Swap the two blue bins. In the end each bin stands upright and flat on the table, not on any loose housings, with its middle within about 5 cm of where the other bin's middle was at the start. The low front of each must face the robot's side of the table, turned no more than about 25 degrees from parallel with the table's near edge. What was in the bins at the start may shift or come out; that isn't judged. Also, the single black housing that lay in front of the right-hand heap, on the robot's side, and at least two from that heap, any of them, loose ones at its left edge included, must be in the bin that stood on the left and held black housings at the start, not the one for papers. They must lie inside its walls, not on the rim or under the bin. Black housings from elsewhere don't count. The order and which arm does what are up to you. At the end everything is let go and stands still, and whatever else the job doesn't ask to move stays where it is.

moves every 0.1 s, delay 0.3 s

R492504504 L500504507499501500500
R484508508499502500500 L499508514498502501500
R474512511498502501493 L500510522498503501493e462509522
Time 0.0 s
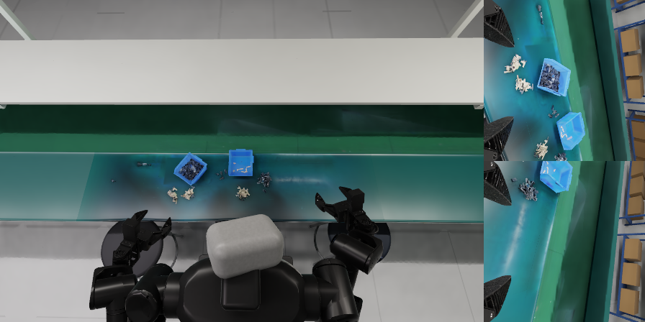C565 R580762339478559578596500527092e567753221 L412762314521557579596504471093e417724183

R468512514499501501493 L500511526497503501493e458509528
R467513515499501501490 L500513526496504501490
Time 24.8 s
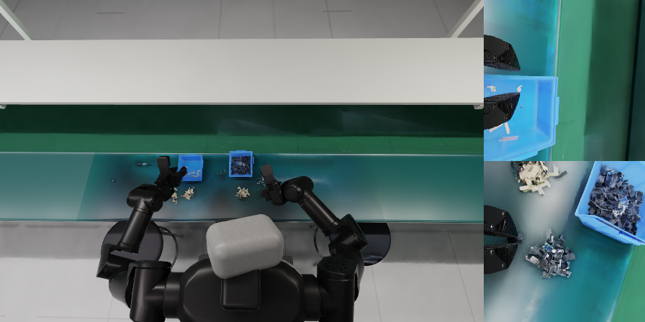C565 R521820354486593534593500537007e583741278 L414809381505571570600493500030e391741259

R502487498e500501498 L494475489501500500522e495497488
R501493499 L496488494501500501514e500501493
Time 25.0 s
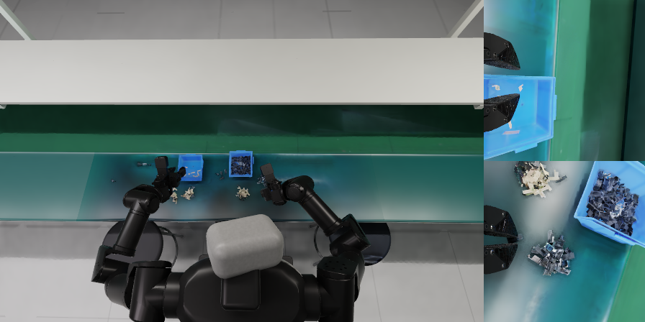C565 R521816354486593534593500537007e584741278 L414802378505571570600493500036e388739256

R500497499 L499496495500500500508
R498497499 L500496496
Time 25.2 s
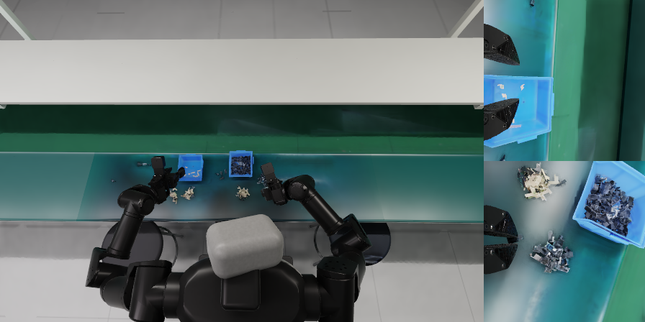C565 R521812353486593534593500537007e584741277 L413795375505571570600493500049e386738253

R499497499 L498496497
R499497499 L498495497
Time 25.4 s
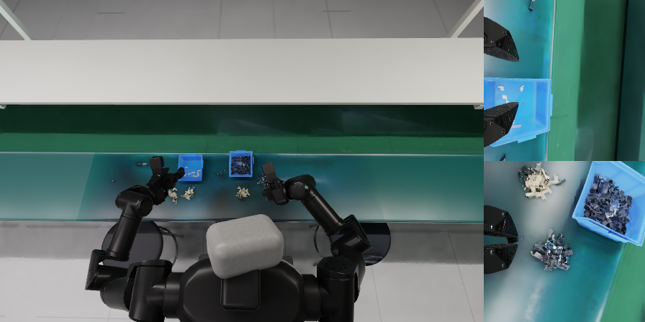C565 R522811353486593535593500536007e584741277 L412793374505571571600494500059e386738252

R499498499 L497496497
L498498498
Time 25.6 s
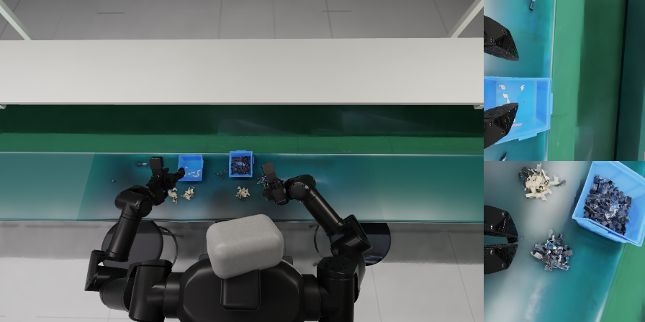C565 R522811353486593535593500536007e584741277 L413793374505571571600493500060e386737252

Re503497503 L498500498
Re503497503
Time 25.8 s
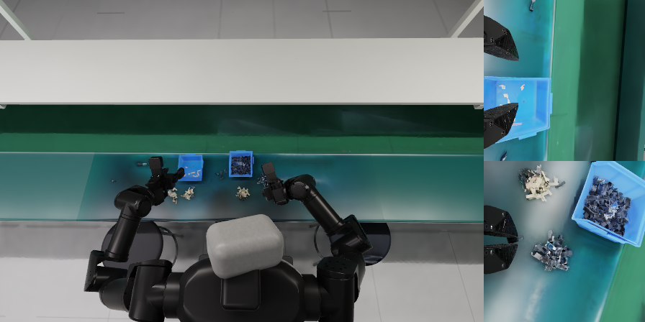C565 R522810353486593535593500536007e584741277 L412791373505571571600493500060e386737251

hold
hold
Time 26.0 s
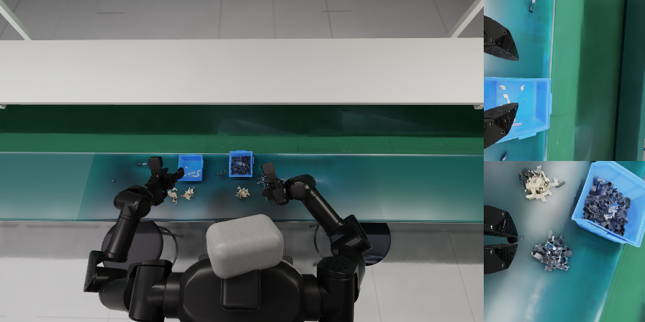C565 R522810352486593535593501536007e584741277 L412791373505570571600494500060e385737251

hold
hold
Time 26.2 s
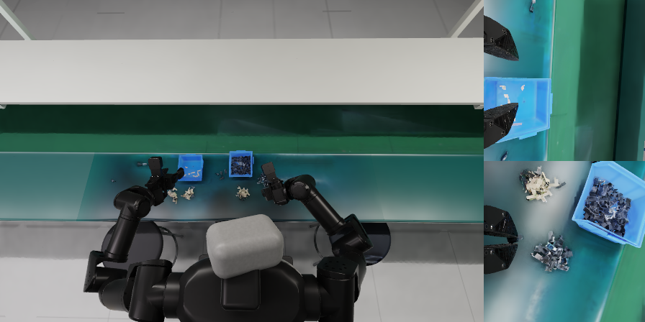C565 R522810352486593535593500536007e585740277 L412791373505571571600494500060e385737251

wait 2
R492498506
R483496511501501500494
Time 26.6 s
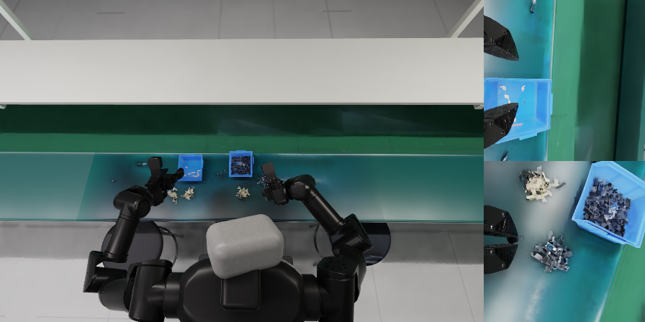C565 R522810352486593535593500536007e585740277 L412791373505571571600494500060e385737251

R473494515
R470495517501501501494
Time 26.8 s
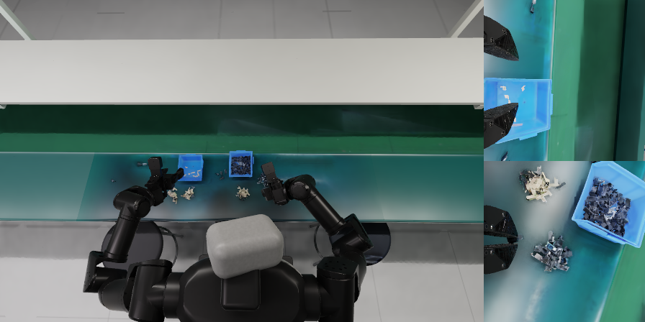C565 R521810353486593535593500536007e584740278 L412791373505571571600494500060e385737251

R470494519502502501494
R471494519502502501494
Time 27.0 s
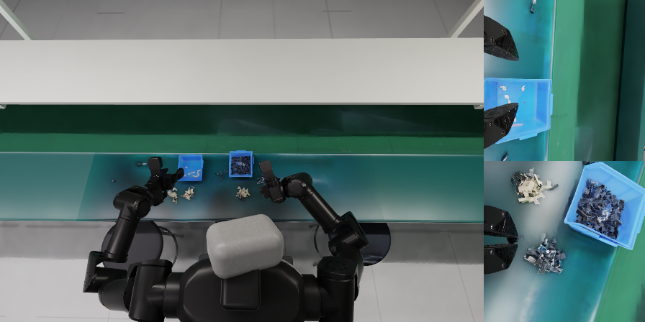C565 R518809356487593535593500536007e581740280 L412791373505571571600494500060e385737251

R470495518501502501494
R471495519501502501494
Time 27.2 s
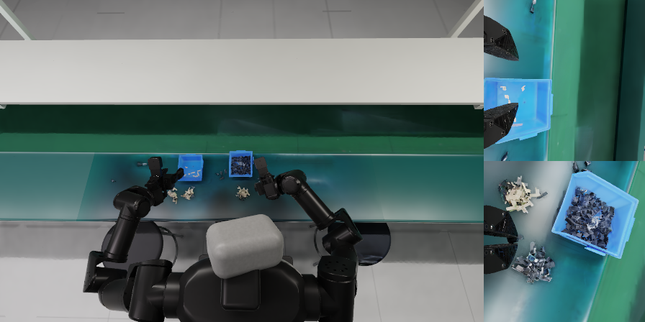C565 R512808360487592537594500535007e576740283 L412791373505571571600494500060e385737251

R472497521502502501494
R473500523
